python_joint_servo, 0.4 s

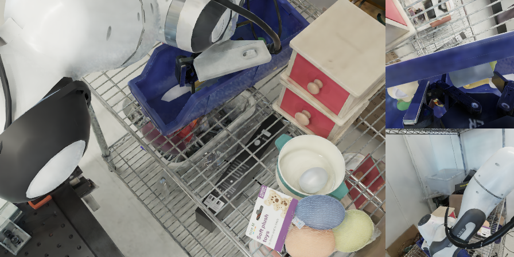R joints 5 59 12 -78 -21 131 -46, 692 154 19, -3 -11 -99, -95 31 0, 88. Camera 328 -250 885, 27 36 -89, 79 -61 0
arm.servo_j([0.091, 1.026, 0.202, -1.369, -0.365, 2.295, -0.799])
arm.gripper.move(0.088)

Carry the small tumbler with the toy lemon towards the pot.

arm.servo_j([0.091, 1.029, 0.201, -1.364, -0.366, 2.295, -0.799])
